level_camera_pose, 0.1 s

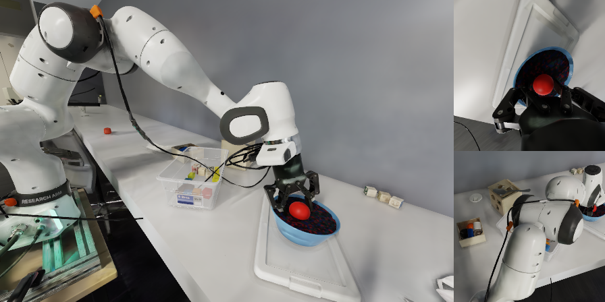R 206 299 393, 32 94 -11, 94 -30 15, 68. Camera 370, 1 32 95, 100 -5 0
R552575348532594489594470515068

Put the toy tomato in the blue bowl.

R552573349533594489594469515068
